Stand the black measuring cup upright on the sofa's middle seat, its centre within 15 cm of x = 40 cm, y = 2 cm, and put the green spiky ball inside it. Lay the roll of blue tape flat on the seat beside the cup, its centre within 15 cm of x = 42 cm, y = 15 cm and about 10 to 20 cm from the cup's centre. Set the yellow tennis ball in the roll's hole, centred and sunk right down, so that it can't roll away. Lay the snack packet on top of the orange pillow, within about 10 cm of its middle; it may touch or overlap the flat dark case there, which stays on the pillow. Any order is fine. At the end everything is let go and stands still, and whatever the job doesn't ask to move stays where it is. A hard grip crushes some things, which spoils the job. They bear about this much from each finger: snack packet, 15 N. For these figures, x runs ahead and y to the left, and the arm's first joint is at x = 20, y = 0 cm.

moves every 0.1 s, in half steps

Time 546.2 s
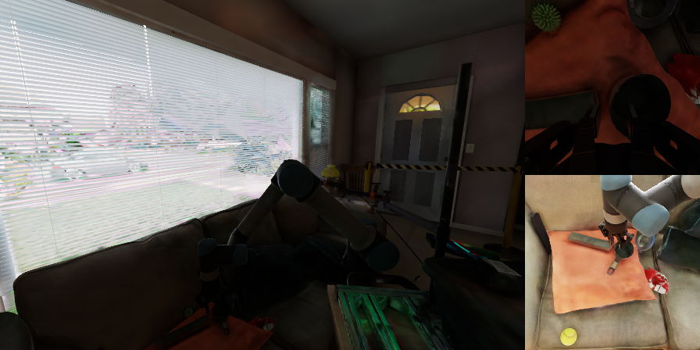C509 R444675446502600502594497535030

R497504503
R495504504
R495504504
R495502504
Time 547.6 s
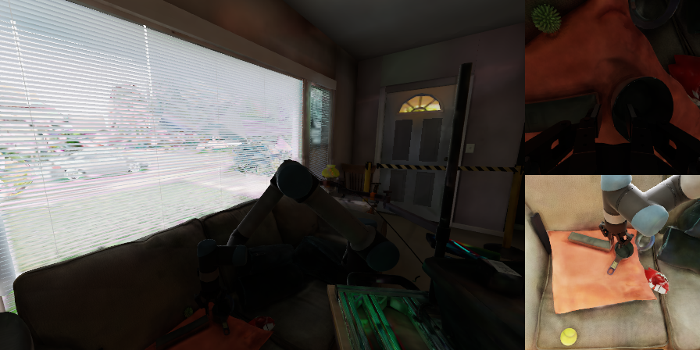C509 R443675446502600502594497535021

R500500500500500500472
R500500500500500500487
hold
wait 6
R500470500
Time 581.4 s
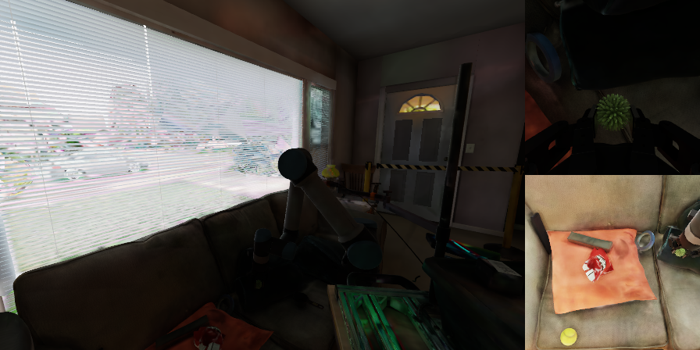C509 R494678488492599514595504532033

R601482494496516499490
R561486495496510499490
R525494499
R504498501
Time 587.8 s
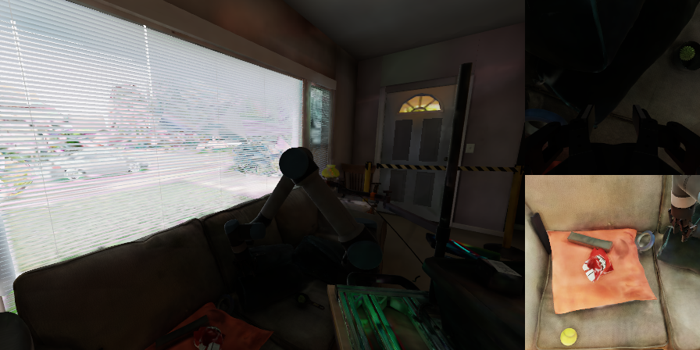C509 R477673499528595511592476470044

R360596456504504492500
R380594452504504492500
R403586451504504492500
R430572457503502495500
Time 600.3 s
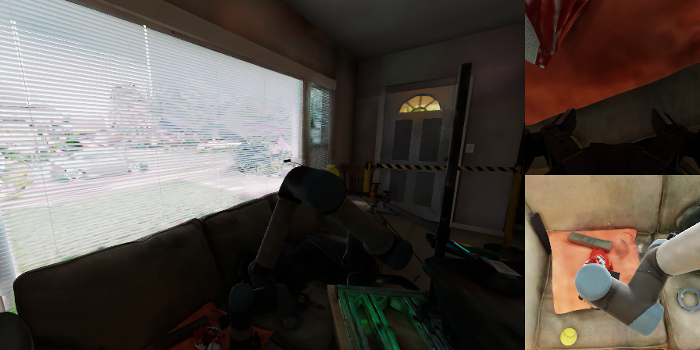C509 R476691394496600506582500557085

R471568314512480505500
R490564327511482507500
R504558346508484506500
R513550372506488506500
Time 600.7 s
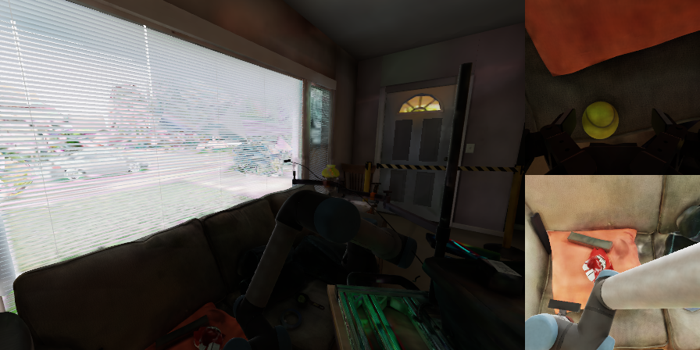C509 R474701363490599511575500566085

R516538405505490503500
R514526443504494501500
R510516478
R505510496
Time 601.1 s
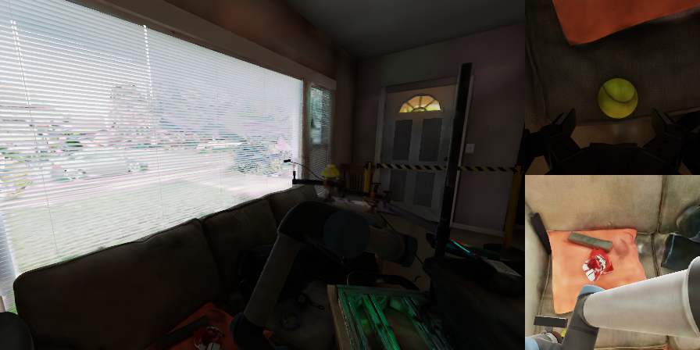C509 R475704352488598513573500569085

R504510501
R504510501
R505510503
R505508503
R504506501
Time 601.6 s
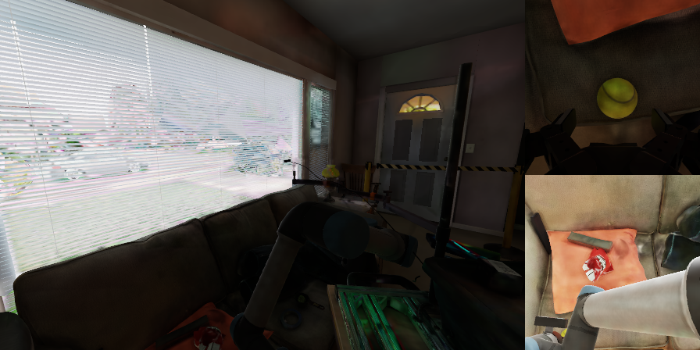C509 R475704352488599513573500569085

R503504501
hold
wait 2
R497532505
R494592514
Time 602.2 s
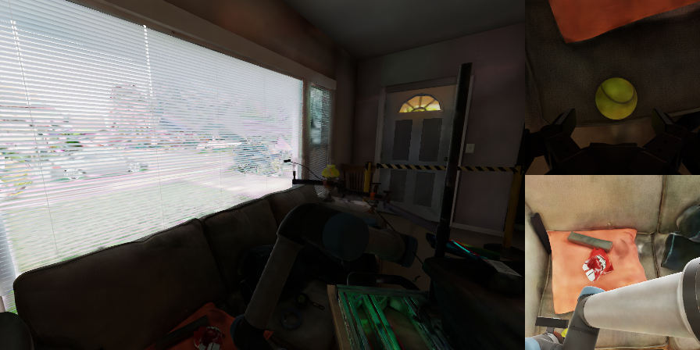C509 R475708353489599513573499569085

R494616521
R495574516
R495520506
R496496499
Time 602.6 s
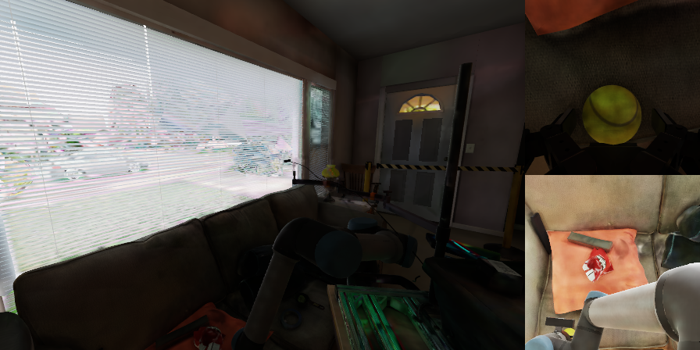C509 R475720355489599513573499569085

R496496499
R496498501
R496498501
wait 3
R497498499498500501460
R499498498498500501460
R500498500500500500460
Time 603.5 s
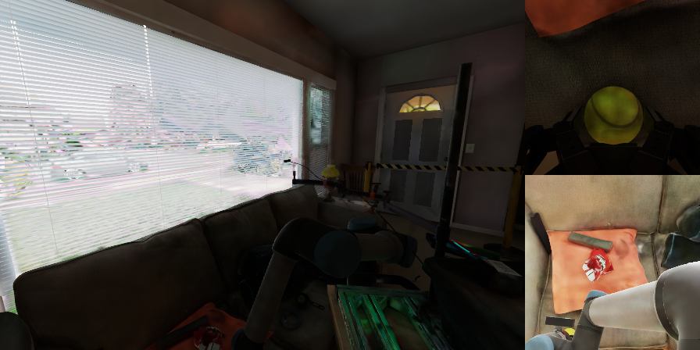C509 R475720355489599512573500569065

R500498500500500500460
R500498500500500500460
R499498498500500500460
R500498500500500500460
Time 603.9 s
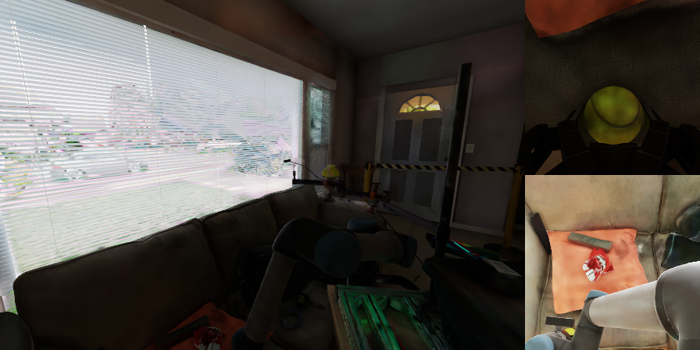C509 R475720355489599513573499569061

hold
hold
hold
hold
R509458501500504500490
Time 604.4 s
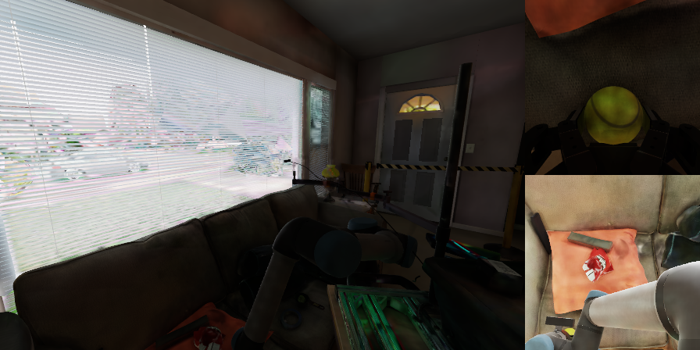C509 R475720355489599513573500569061

R518416505500506500490
R534394523497514499490
R544404541497520499490
R553412555497526497490
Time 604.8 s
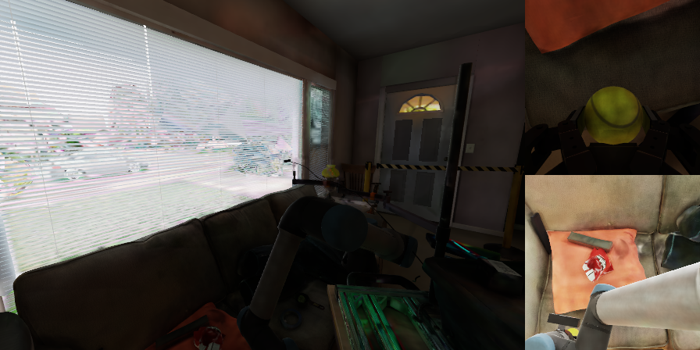C509 R481702360491599513579500561061

R551412555497528497490
R551414557497528497490
R551414557497528497490
R552414559497528497490
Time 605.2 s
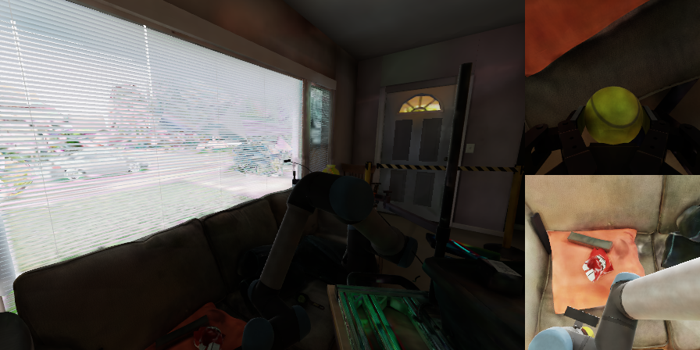C509 R491686371495599512589499547061

R552414559497528497490
R554414559497528497490
R554414559497528497490
R554414559497528497490
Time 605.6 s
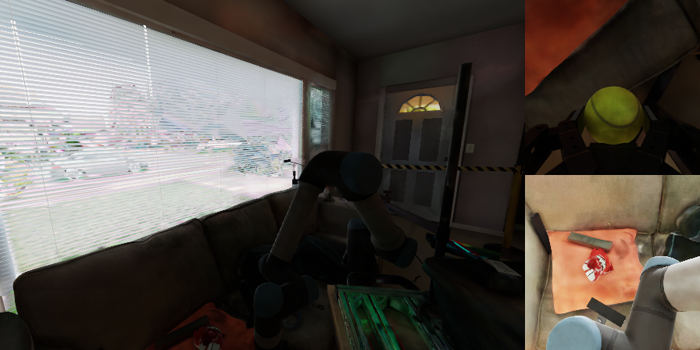C509 R500670381499599510595498530061

R552416559497528497490
R533448538497518497490
R514480517499508498490
R503504501
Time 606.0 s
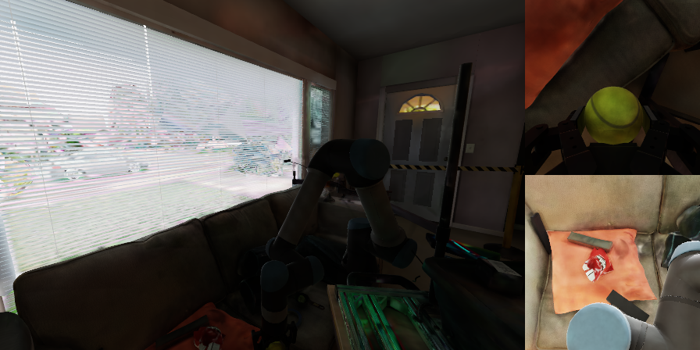C509 R506661387501600509598497521061

R503504501
R503504501
R503504501
R503504501
R503504501
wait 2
R498508513
R487526546500502500490
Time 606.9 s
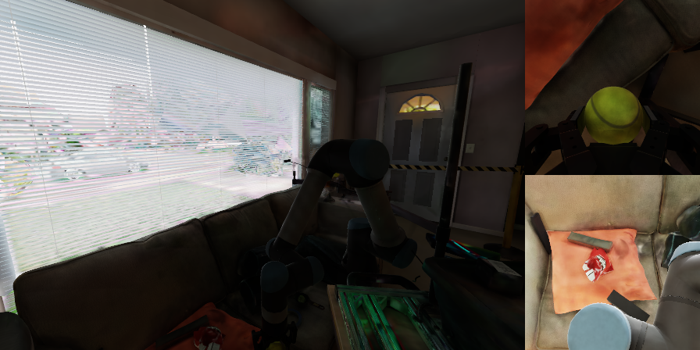C509 R505662389501600509598497520061

R475552596500506500490
R469574644499508498490
R478586683499510498490
R496592709497512499490
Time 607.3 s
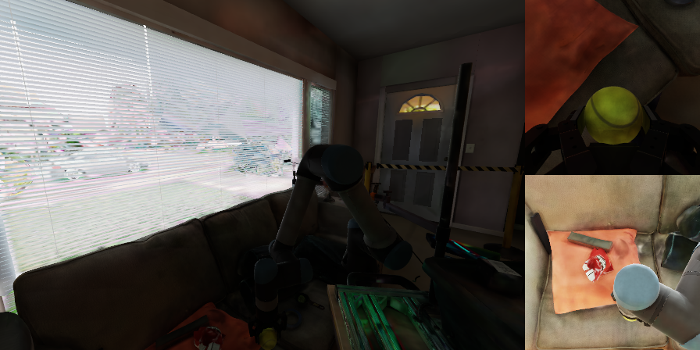C509 R501675416502600509599496515061

R522590719497514499490
R549580717497514499490
R574566703499514498490
R590550679499514498490
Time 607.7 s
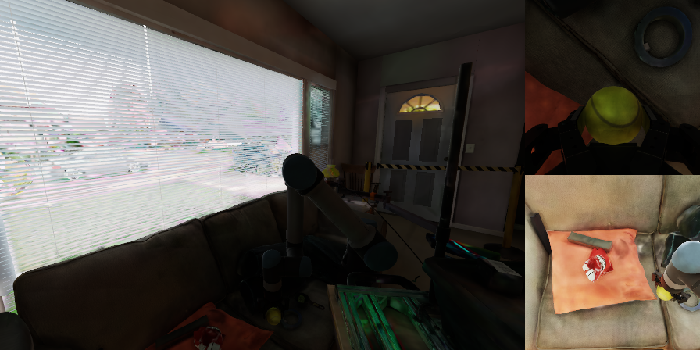C509 R511690455504600507600496506061

R597534650499514498490
R596520619497512499490
R585510591497510499490
R565502561498506501490
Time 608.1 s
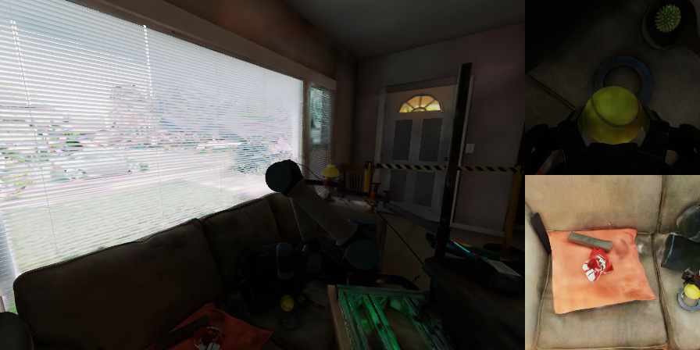C509 R527693476505600506600495498061

R540500536
R519500513
R505500503
hold
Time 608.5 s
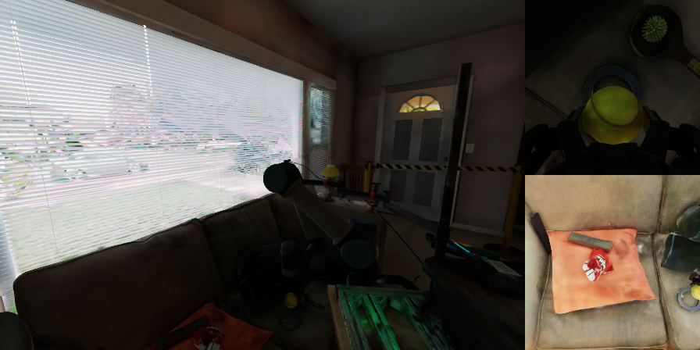C509 R531693479505600506600495497061

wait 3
R497510503
R495540504
R495576504
R500600500
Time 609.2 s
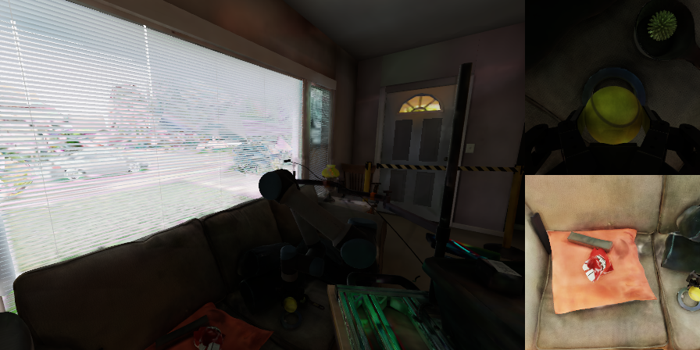C509 R531702479505600506600495498061

R504598499
R505570496
R504534499
R500508500
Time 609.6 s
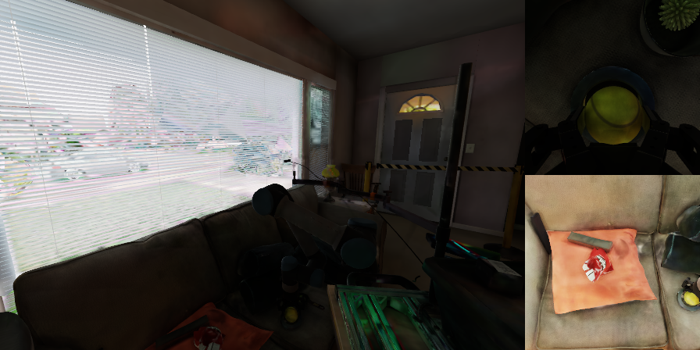C509 R532713479505600506600495498061

hold
hold
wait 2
R498500501500502500524
R498498501500502500524
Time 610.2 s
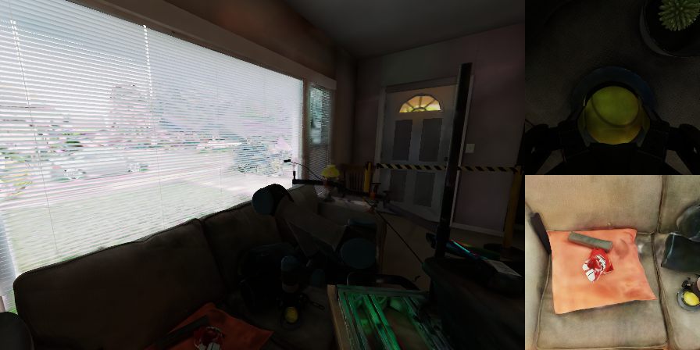C509 R532713479505600506600495497065

R496462501500500500524
R494426500500500500517
R489400499500500500505
R487400500
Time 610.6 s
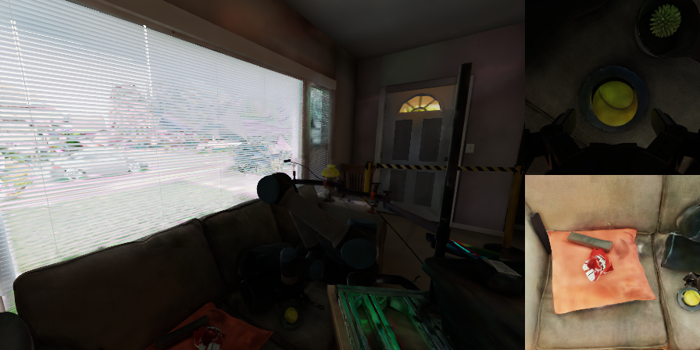C509 R530700479505600505600495497085

R485400498
R483400499
R489436497
R496474499
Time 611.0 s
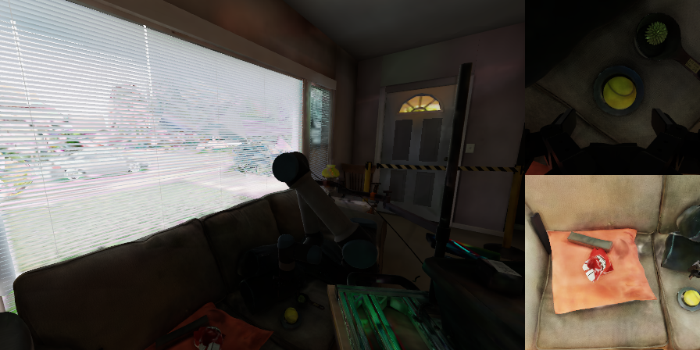C509 R527686479505600506600495497085

R503500497
hold
hold
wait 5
R494508506503488501460
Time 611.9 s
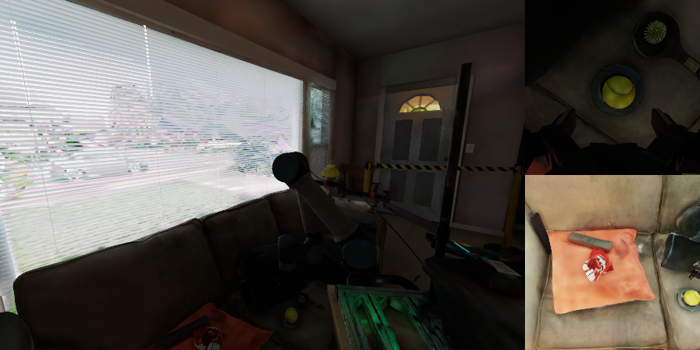C509 R528686479505600506600495498084

R485514513505476503460
R484518516505472503460
R482518516505472503460
R482520516506472505460
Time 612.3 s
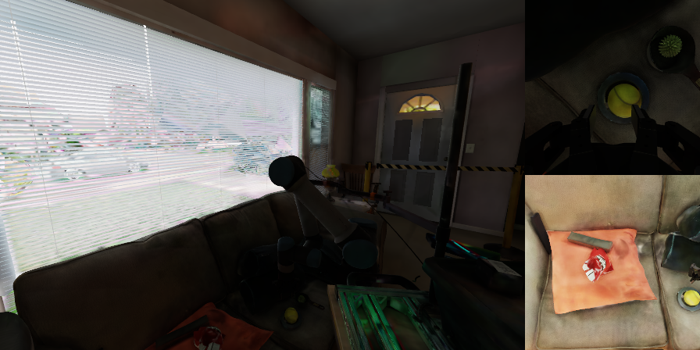C509 R525689481502600509599497514034

R482518516506474505460
R484520516503474503473
R483520518503472503488
R483524518505472503500
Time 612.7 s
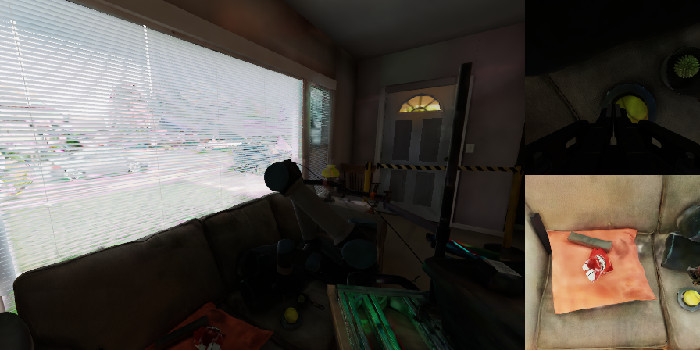C509 R522692484497599512595499532001

R483524518506474505500
R482526516506476505500
R484526516506474505499
R489520512505482503499
